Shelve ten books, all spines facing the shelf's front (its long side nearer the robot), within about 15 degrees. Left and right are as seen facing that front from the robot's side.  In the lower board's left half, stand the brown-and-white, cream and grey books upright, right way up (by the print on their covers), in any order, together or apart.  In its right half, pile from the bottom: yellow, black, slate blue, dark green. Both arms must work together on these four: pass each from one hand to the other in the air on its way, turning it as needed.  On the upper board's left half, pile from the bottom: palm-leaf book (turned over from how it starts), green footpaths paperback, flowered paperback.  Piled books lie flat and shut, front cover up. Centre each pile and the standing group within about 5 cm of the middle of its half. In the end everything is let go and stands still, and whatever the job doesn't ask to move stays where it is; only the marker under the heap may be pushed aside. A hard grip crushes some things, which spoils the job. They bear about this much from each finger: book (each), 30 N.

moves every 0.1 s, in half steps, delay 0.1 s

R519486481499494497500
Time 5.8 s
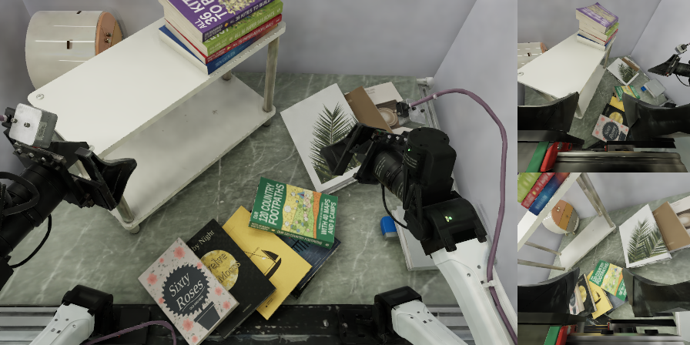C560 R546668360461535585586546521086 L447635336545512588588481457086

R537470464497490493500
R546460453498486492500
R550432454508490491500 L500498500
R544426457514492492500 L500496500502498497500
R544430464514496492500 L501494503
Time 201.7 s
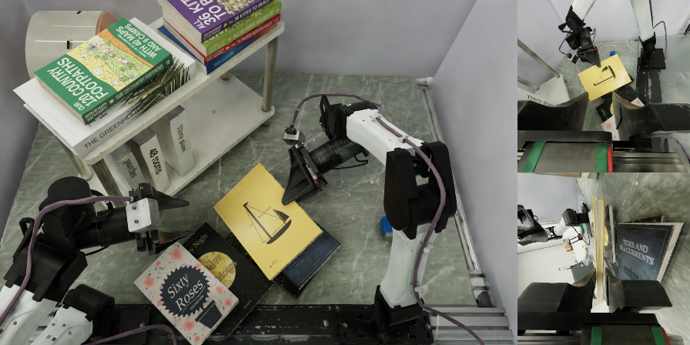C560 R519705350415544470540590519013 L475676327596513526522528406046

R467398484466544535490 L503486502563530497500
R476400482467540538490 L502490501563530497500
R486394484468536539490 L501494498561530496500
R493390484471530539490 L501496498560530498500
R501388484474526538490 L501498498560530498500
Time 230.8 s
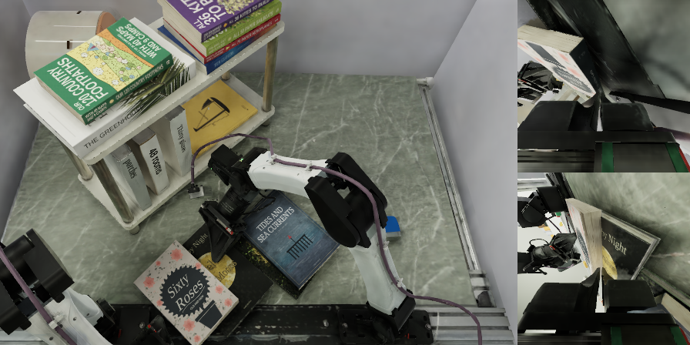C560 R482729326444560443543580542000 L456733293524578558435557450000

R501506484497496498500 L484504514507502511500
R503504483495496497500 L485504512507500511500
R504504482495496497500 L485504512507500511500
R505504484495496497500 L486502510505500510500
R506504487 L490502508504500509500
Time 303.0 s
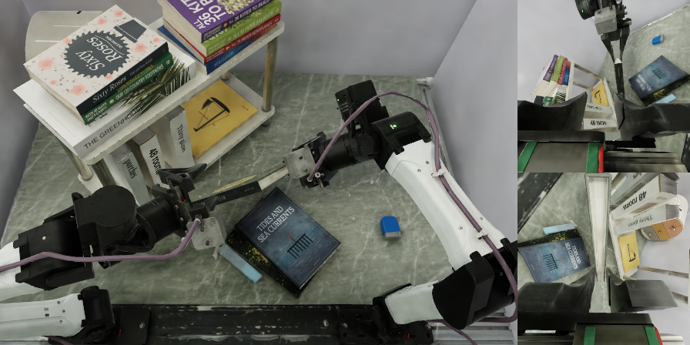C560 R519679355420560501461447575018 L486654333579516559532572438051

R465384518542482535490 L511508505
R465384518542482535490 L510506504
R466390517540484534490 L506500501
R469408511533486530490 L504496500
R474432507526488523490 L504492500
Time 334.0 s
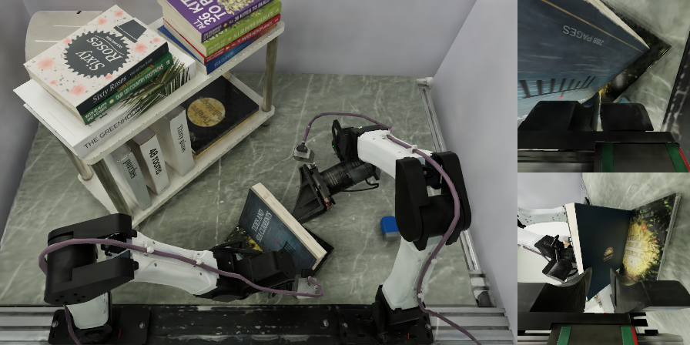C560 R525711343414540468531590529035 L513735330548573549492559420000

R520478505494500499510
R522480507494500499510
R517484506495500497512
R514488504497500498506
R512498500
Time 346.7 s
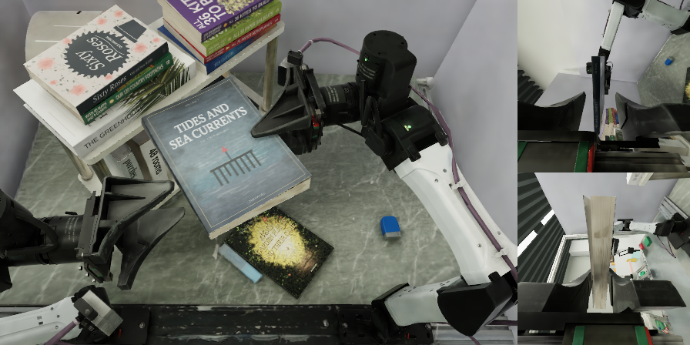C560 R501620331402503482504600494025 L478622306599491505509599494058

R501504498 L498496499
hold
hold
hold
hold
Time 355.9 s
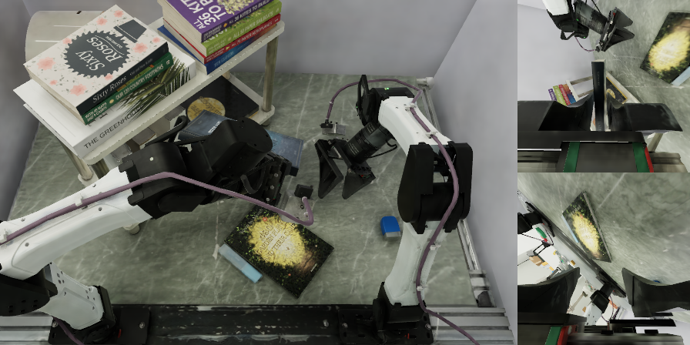C560 R550716361446581475574559531086 L509655347561558553476578442022

R566574504492486479500 L515566528509456501490
R555562499491490485500 L521588530510452504490
R541542495490492489500 L524594534510446504490
R525522490493492493500 L511572531509454501490
R517516487492494495500 L508568540512450500490
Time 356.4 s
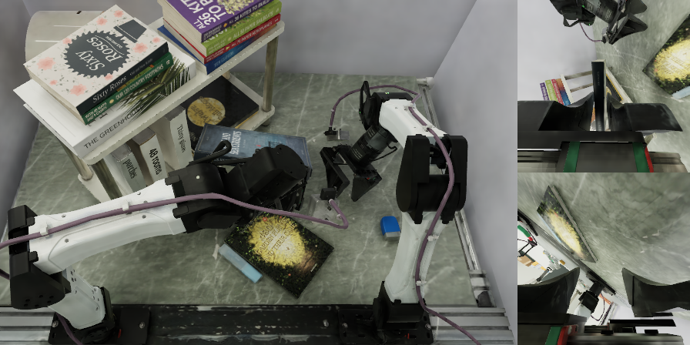C560 R557726363454585473577553535086 L517668351548555568489581443022

R516512486490496496500 L501566548513448499490
R513512487490496496500 L495554542513454501490
R513512487490496496500 L498564548512452503490
R513512487490496496500 L497562554513452501490
R511510486491496499500 L491548553514454500490
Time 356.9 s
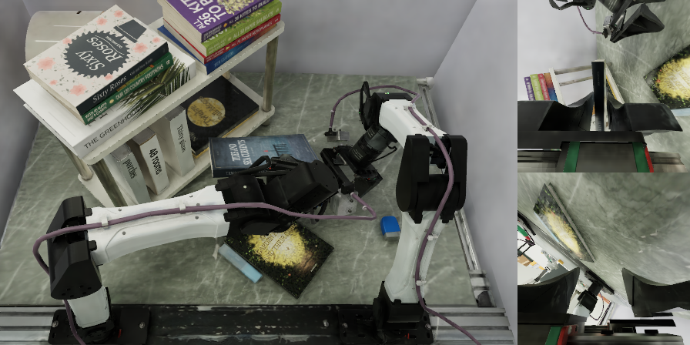C560 R558726363455585472578552535086 L521678358536551578501584445022

R507504488494498499500 L490544562514454500490
R505498489 L484536575515450498490
R501496491 L477524578515450498490
R500496493 L471526581514450500490
R499496494 L464528569512456503490
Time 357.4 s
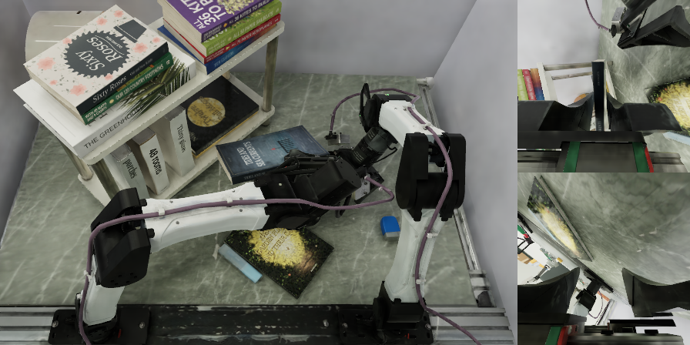C560 R559728362457585469578552535086 L527687368522546586515586451022

R499498497 L464524562511460505490
R499498497 L462520554510464506490
L461516544509468508490
L460510530508474510490
L459510524507476511490
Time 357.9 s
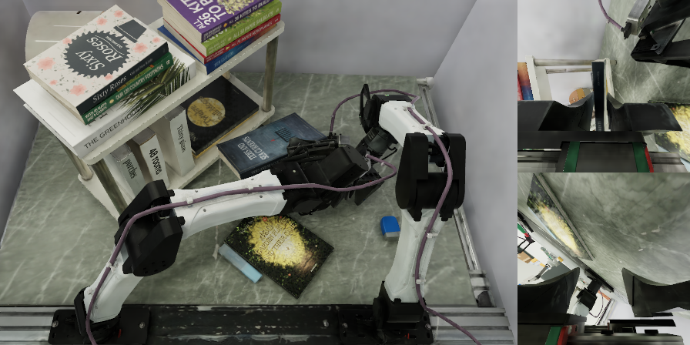C560 R559728361457584468578553534086 L528691379511542590525587457022

L461508521507478511490
L462508523505480510490
L459512524504480512490
L459512524504480512490
R499496502 L461512525504480512490
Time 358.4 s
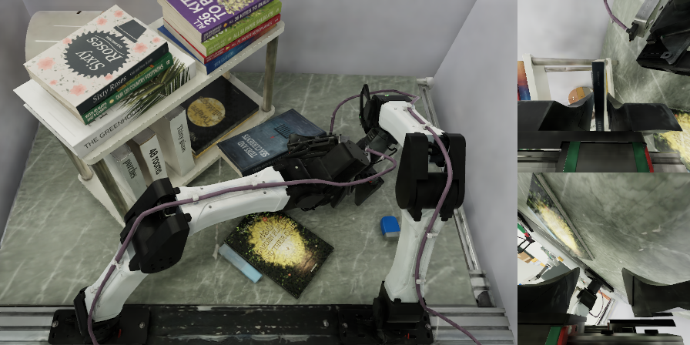C560 R559728361457584468578553534086 L528692382508541591527587459022

L462512519504482512490
R499498502 L462510512503482514490
L461508506503484514490
L462506504503484514490
R500496504 L460506503503484514490
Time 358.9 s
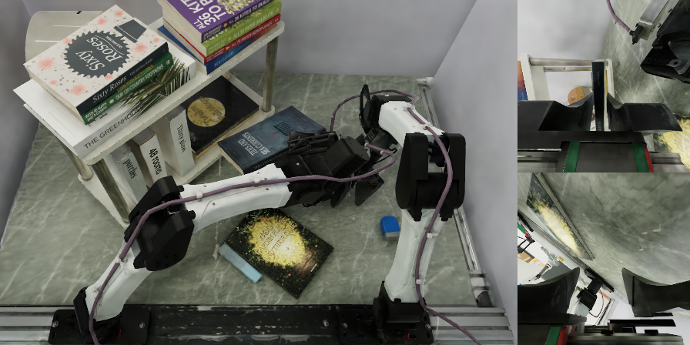C560 R559728361457584468578553534086 L528693384506540591529587460022

R500496504 L460506503503484514490
R500498504 L461508502500486514490
R500498504 L466510502500488514490
L476508501500492512490
L487506499499496509490
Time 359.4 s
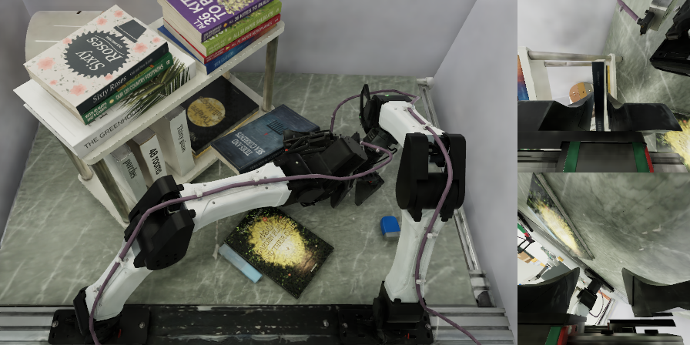C560 R559728361457584468578553534086 L524693385500539592528589463022

L495504497
hold
L504498498
L504498498
L504498498
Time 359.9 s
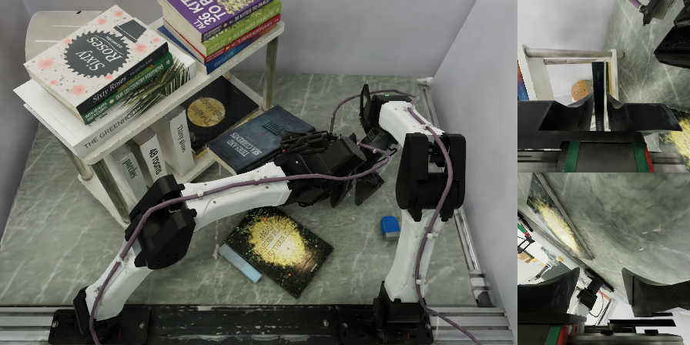C560 R559728361457584468578553534086 L522693385497539592525589463022

L506498499
L506498499
L506498499
L504498498
L504500498
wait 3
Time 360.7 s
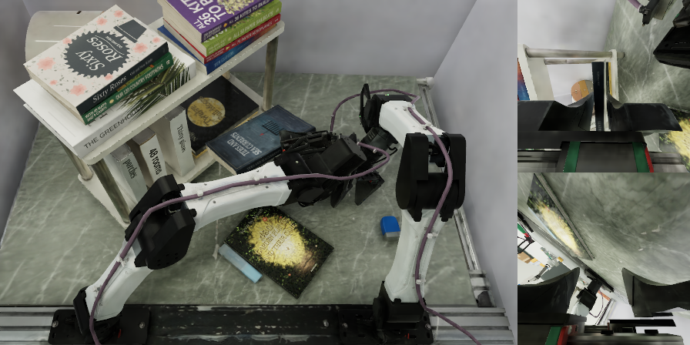C560 R559727361457584469578553534086 L522693385497539592526589463022

hold
L493502515499498497490
L486502529
L479504541499494497490
L472504553499492497490
L463508567498488499490
L460508572498484499490
L466502580500486496490
L472498586501488494490
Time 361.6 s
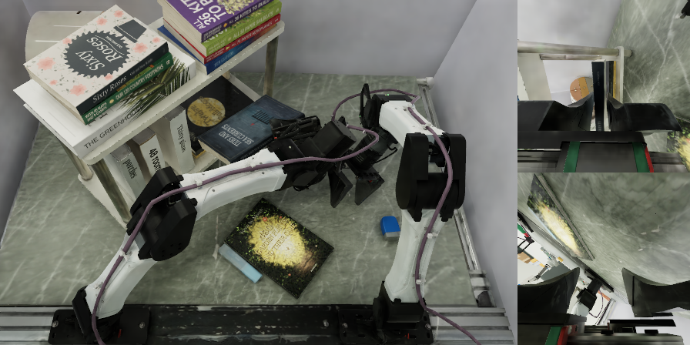C560 R559727362457584469578553535086 L517694395489538592530589466022

L458504582499494497490
L447506578
L457508553496504502490
L457510553497508501490
L459498555498510499490
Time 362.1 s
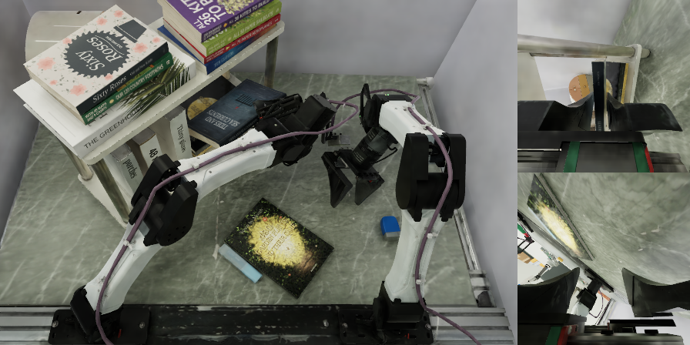C560 R559727362457584469578553535086 L507696409481538591532590469022

L472490544499512494490
L460478553503508492490
L451472559504508490490
L463472545504508490490
L462472542504508490490
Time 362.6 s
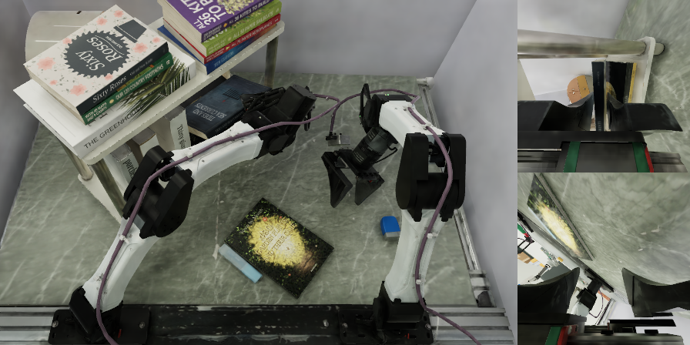C560 R559727362457584469578553535086 L498701419480540589529589466022

L467466538506506490490
L478472531507508488490
L482480524506508490490
L489488517506508490490
L495492511504510490490
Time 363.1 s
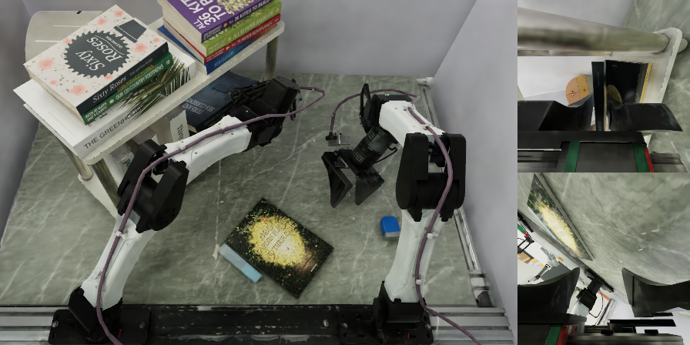C560 R559727362457584469578553535086 L493702424479539590530590468022

L496496507501508491514
L494500506498508492500
L491488506498508492520
L489478510498508492509
L493472512500506488518
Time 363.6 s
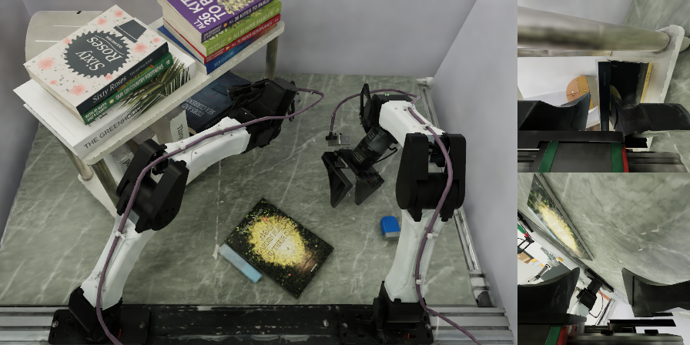C560 R559727362457584469578553535086 L492703424479538590528590468042

L494470513505506484512
L502488508505506484509
L511506502505506484500
L511536493496508483500
L513564482486510484500
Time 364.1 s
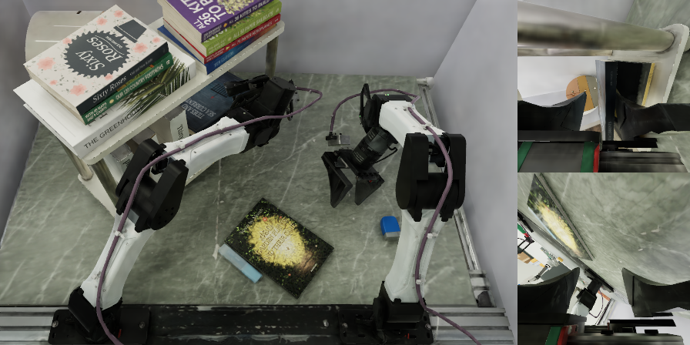C560 R559727362457584469578553535086 L491703425479538590529590469055

L513570480481510486500
L515554483475510472500
L516538486467508463500
L519518488470506460500
L521502492476504459500
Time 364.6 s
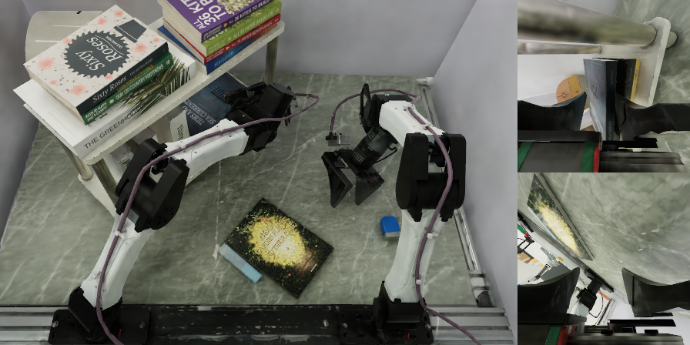C560 R559727362457584469578553535086 L492709423482546587535586462055

L531508481482504468500
L536516476487504475500
L539522472490506482500
L535520477491506485500
L537520478492508486500
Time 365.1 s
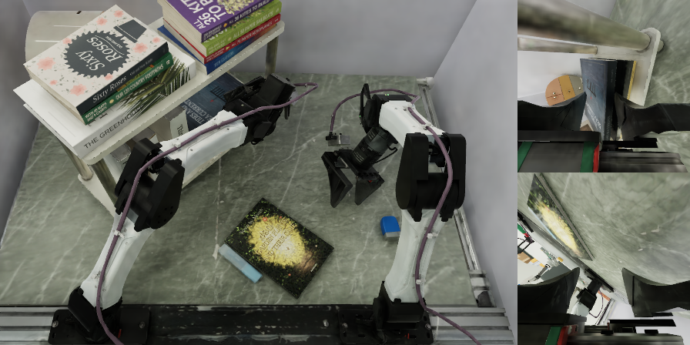C560 R559727362457584469578553535086 L494708421486553584544579458055

L533522481493508489500
L529522483493506489500
L529524483493506489500
L528528482492506490500
L528530482494506491500
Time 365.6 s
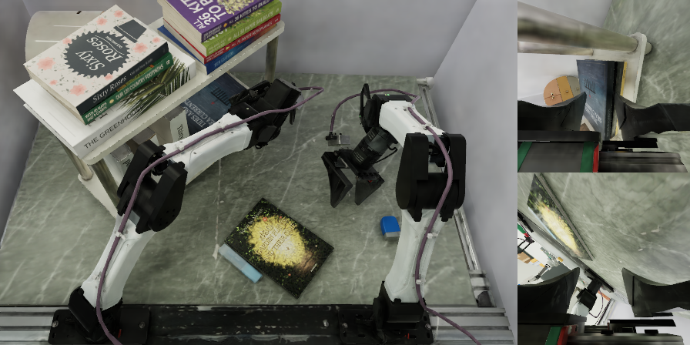C560 R559727362457584469578553535086 L497709419488553584545578457055

L524528484494506491500
L520528487493506493500
L516528489493504493500
L514528490493504493500
L514528490493504493500
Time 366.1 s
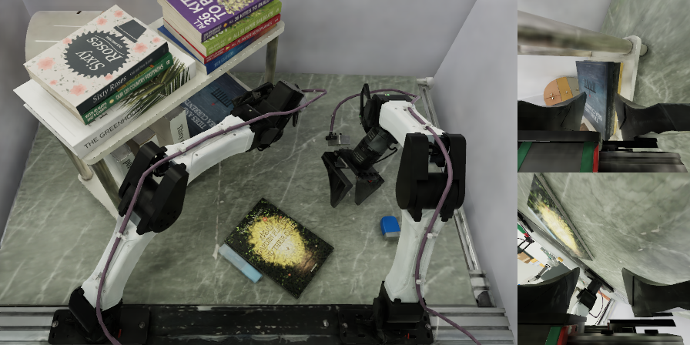C560 R559727362457584469578553535086 L498709418488553584545578456055

L514528490493504493500
L513528491493504493500
L513528491492506495500
L509524494493506496500
L507518497495504497500
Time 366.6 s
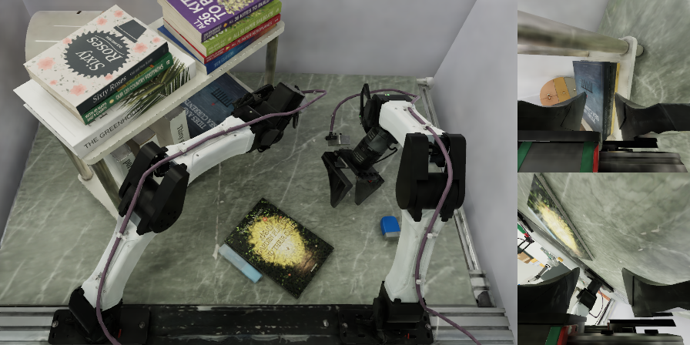C560 R559727362457584469578553535086 L499711417490556583546576454055

L506508499
L503498502
L501496503
L501496503
L501496503
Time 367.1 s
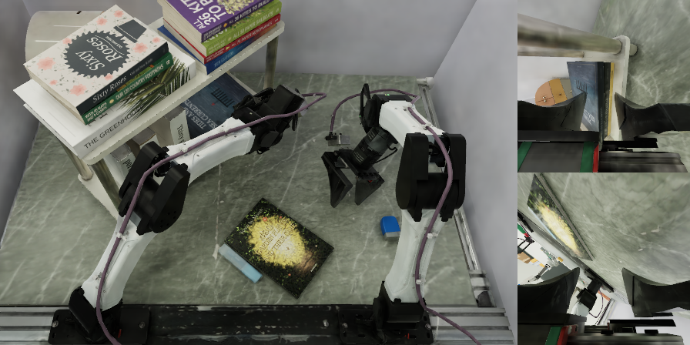C560 R559727362457584469578553535086 L500713416492557582547575453055

L501496503
L499496502
L499496502
L499496502
L499496502
hold
R493502496499494502492 L501484475502502501500
R487504490500490504492 L502472447502504501500
R487504490500488504494 L503470443
R484506488499486506490 L496460427501508503490
R482508484499486506491 L488452422503510502490
R478510482497484508493 L473462410501512506491
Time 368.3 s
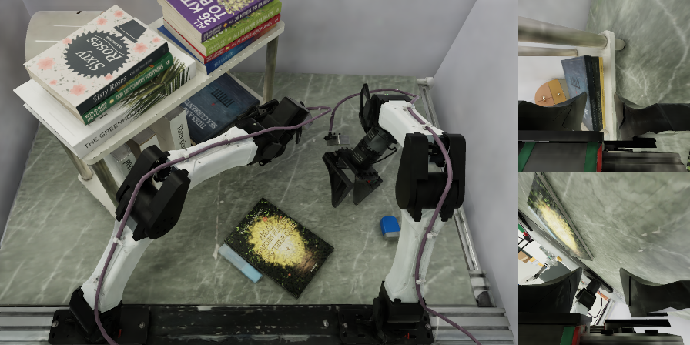C560 R559727362456584469576553536073 L502714407494559581542575448049

R483510482497486505500 L478464437503508502500
R484512481496486507491 L491470438505512503489
R483514478496486507492 L498480435506514506490
R483516475494484506494 L495496417503520511493
R485516474494486506500 L500488432504516509500
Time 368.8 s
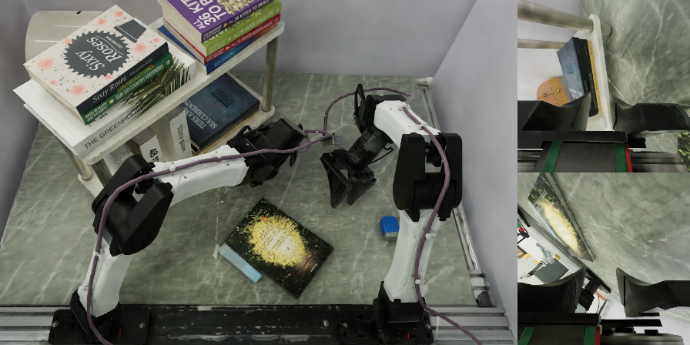C560 R556728361456584467573555542061 L500715391500561579533575442034

R484516473494486506491 L504482434506516506491
R484518473492486505491 L504482437507516504491
R482518472492486505493 L502492421506520509493
R483516475494486506500 L499488438506516509500
R484518473492486505492 L506490438506518509491
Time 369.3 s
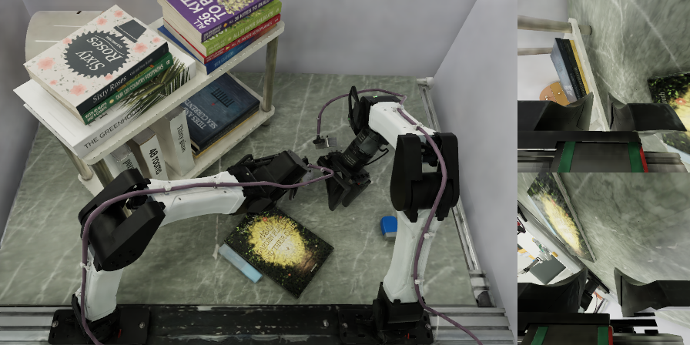C560 R554728360457583465569556546052 L503718376508562578521575438025

R486520473492486505492 L504492437507518507491
R485520472491486506494 L500500425506520509494
R485520472491486506500 L498494440507516507500
R485520472491486506491 L504492437507518507492
R485522472492486505491 L503494438508518505492
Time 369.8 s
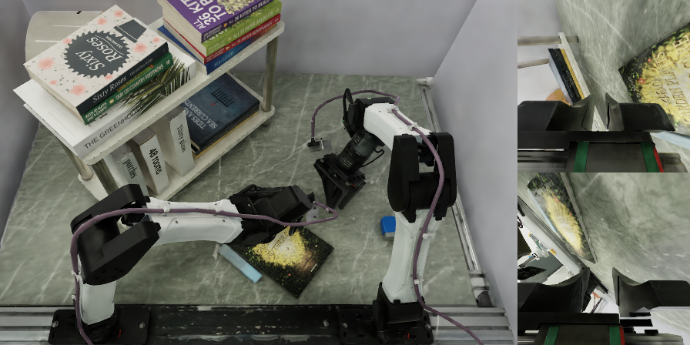C560 R552728358457582463566557549043 L506721364515563576510576436015

R482524468491484506493 L499502426506520509494
R485522472492486505500 L497498441507516507500
R485522472492486505492 L500498439507518507495
R485522472492486505492 L499500438508520505495
R484524469491486506494 L497504425507522507500
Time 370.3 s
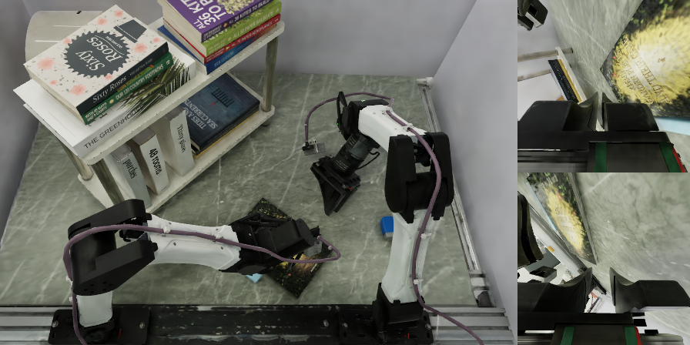C560 R550730357457581461562558553027 L509725349523563574498577436000

R486522473490488505500 L497500441507518507500
R486524473490488505491 L501500442508520505500
R485524472491486504491 L498502442508520505500
R482528468490484505493 L495510429507524507500
R484528469490486505500 L497502441507520507500
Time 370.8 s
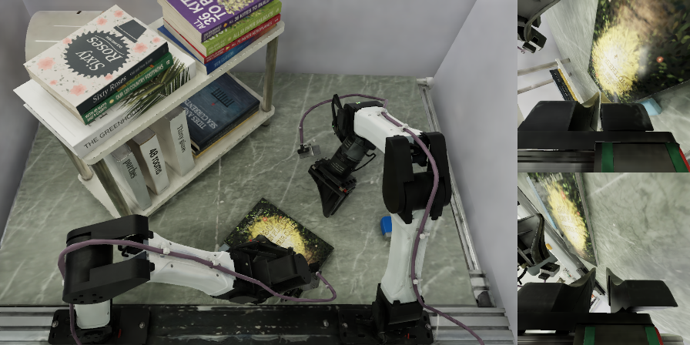C560 R548730355458581459558559556018 L511729337532564571486577437000

R487530468490486505492 L499502441507522504500
R486532470490488505492 L500504443508522503500
R486532470491486504494 L498510440507524504500
R484532469491488504500 L499508445507522504500
R487530468489488503492 L500508458507520504500
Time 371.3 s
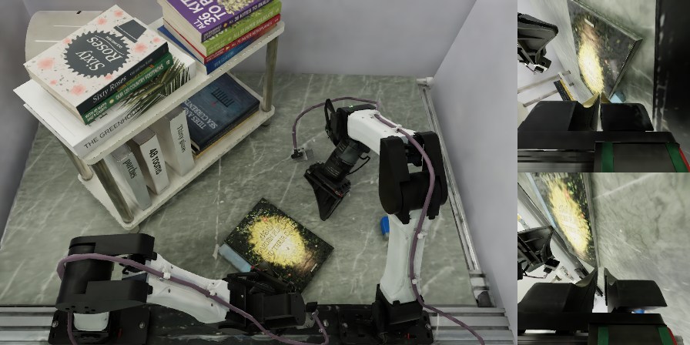C560 R546732354458580457554560559009 L513733322541564565473577442000

R490530468489490503495 L497514475507516507500
R491530469489490503500 L494518480506514509500
R493530470489492503500 L492522483506512509500
R493528470487492501500 L489526484505512510500
R495526471487492501500 L487526487504510512500
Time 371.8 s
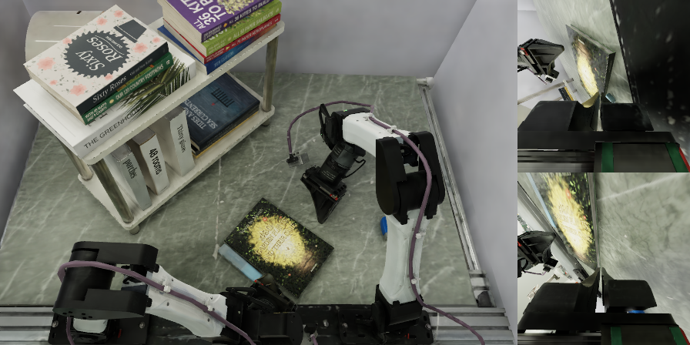C560 R544734352459580456551560561000 L515735316547563562468578446000

R495526471487492501500 L487524490504510512500
R495524471487492501500 L490522489505510510500
R494524468487492501500 L490524486504510509500
R496524469488492500500 L487524490503508511500
R496522472488494500500 L486520496503506511500
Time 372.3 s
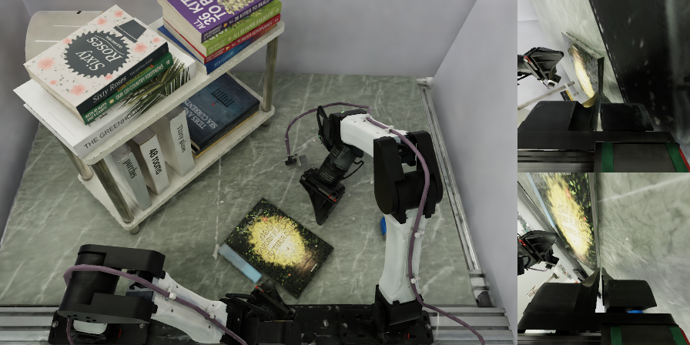C560 R543735352459579455550561561000 L516737314549563560463578449000

R498520473488494500500 L486514500502504508500
R499520476490496501500 L486512500502504508500
R499520476490496501500 L486512500502502508500
R499518478490496501500 L486512500502502508500
R499510487493496500500 L486512500502502508500
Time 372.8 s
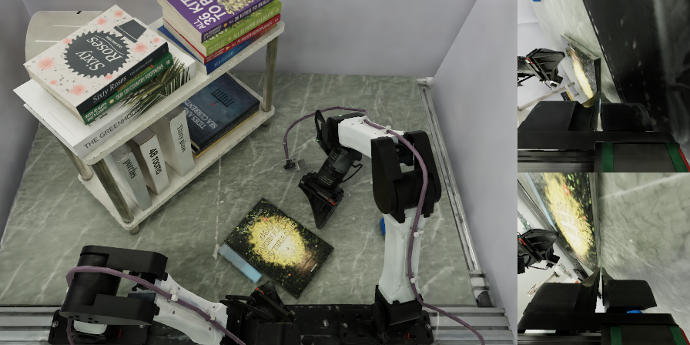C560 R543736349460578452550563560000 L515738313549563560462578450000

R499504494 L488510500500502507500
L491506499
R500496500 L496504500
R501496498 L496502500
R501496498 L496502500
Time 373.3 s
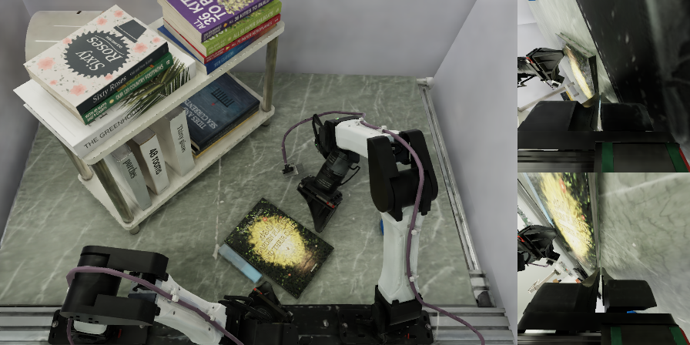C560 R543738348460577449548564559000 L514739313548564560460577450000

R501496498
hold
hold
hold
hold
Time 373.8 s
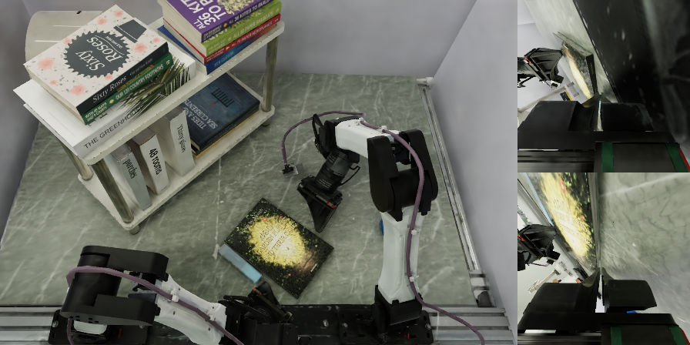C560 R543738348460577449548564559000 L514739313547565560459576450000

hold
R498508499 L511500502
R497520498503500499500 L520502503499498497500
R497524498500500500500 L526504504
R498528499 L533504504
R497522505 L533496504500500493500
R497522505 L528496501499500494500
R497518505 L526496507499500494500
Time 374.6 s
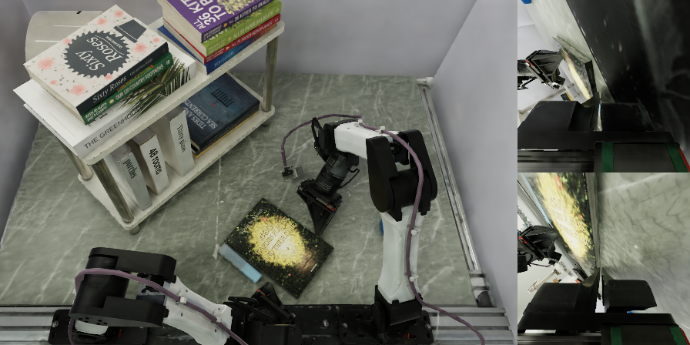C560 R543739347461576449548565559000 L515741313547565560458576451000

R497516505 L528498512499500494500
R496512500497502501500 L530494516500498493500
R493508496494504501500 L528492520499496490500
R493506493494504501500 L525490520500494488500
R491502487492504502500 L524488518500494488500
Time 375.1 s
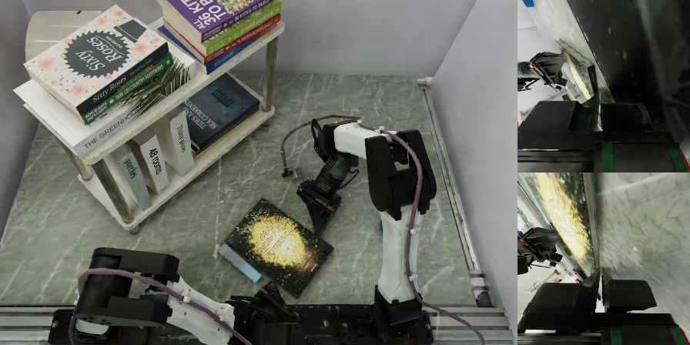C560 R543740347460576449548565559000 L517741314547564560458576451000

R491500485490504501500 L524486515501494487500
R491500485490504501500 L523486512501494487500
R494500487491502499500 L523484512501494487500
R496500488491502499500 L520486513500494488500
R496500488491502499500 L520486513502494489500
